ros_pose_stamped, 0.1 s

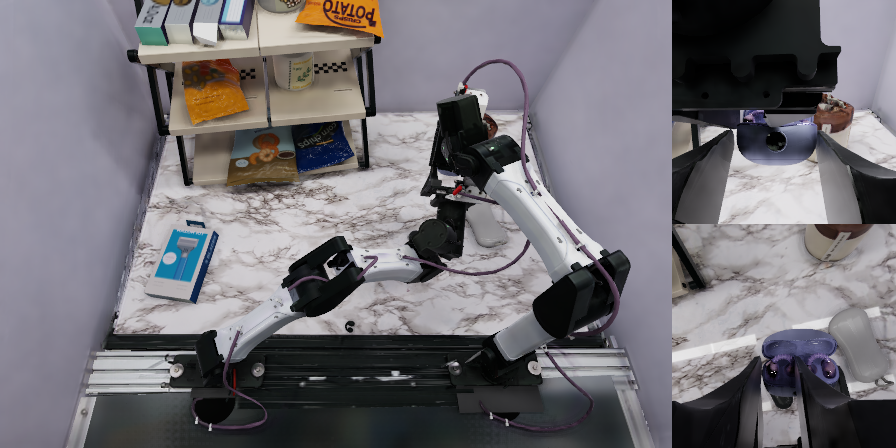R 399 -197 259, 78 -13 -62, -17 -99 -1, 26. L 375 -210 240, 93 -14 35, -14 -99 -3, 63. Camera -184 54 959, 50 -1 -86, -1 -100 1
right_pose: {position: {x: 0.3989, y: -0.1973, z: 0.2595}, orientation: {x: 0.896, y: -0.079, z: 0.436, w: 0.035}}
right_gripper: {position: 0.0263}
left_pose: {position: {x: 0.3749, y: -0.2095, z: 0.2403}, orientation: {x: 0.567, y: -0.053, z: 0.821, w: 0.048}}
left_gripper: {position: 0.0628}

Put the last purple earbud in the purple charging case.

right_pose: {position: {x: 0.3991, y: -0.1957, z: 0.2594}, orientation: {x: 0.896, y: -0.078, z: 0.436, w: 0.038}}
right_gripper: {position: 0.0391}
left_pose: {position: {x: 0.3749, y: -0.2096, z: 0.2401}, orientation: {x: 0.567, y: -0.053, z: 0.821, w: 0.048}}
left_gripper: {position: 0.0220}
